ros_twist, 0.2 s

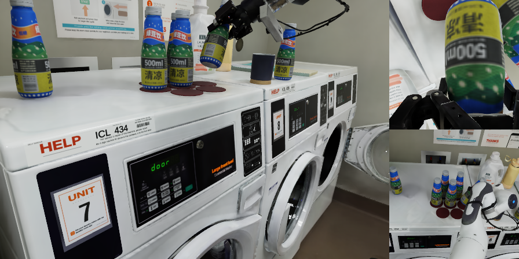R 733 -278 156, 77 27 -58, 1 90 43, 63. Camera 202 432 145, 61 -72 -33, -75 -66 5

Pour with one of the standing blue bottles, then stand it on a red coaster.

twist: {linear: {x: 0.055, y: 0.049, z: -0.017}, angular: {x: -0.69, y: -0.10, z: 0.11}}
gripper: {position: 0.023}
